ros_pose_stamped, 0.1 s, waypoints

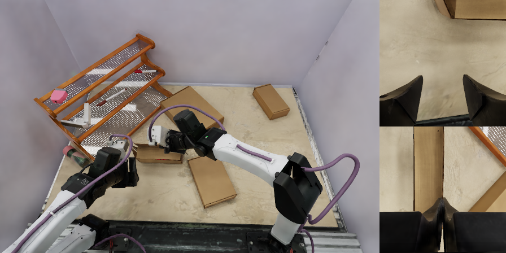R 303 88 149, 23 74 -63, 94 -1 33, 1. L 199 230 85, 58 -14 -80, -1 -99 17, 58. Camera -89 -3 856, 56 1 -83, 3 -100 0
right_pose: {position: {x: 0.3027, y: 0.0882, z: 0.1489}, orientation: {x: -0.590, y: -0.683, z: -0.394, w: 0.173}}
right_gripper: {position: 0.0014}
left_pose: {position: {x: 0.1991, y: 0.2299, z: 0.0850}, orientation: {x: 0.950, y: 0.021, z: 0.302, w: 0.081}}
left_gripper: {position: 0.0584}

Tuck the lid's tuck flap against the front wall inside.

right_pose: {position: {x: 0.3026, y: 0.0836, z: 0.1502}, orientation: {x: -0.590, y: -0.688, z: -0.391, w: 0.160}}
right_gripper: {position: 0.0002}
left_pose: {position: {x: 0.2049, y: 0.2301, z: 0.0808}, orientation: {x: 0.943, y: 0.036, z: 0.322, w: 0.074}}
left_gripper: {position: 0.0578}
